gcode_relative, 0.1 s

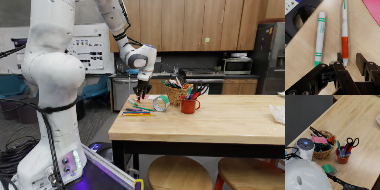R 545 85 34, 12 31 -94, 95 -32 2, 30. Camera -187 -499 317, 76 59 -27, 61 -79 -2

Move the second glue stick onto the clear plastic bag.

G91 G1 X2.0 Y-7.8 Z21.5 A-1.3 B-1.4 C1.4 S30.2
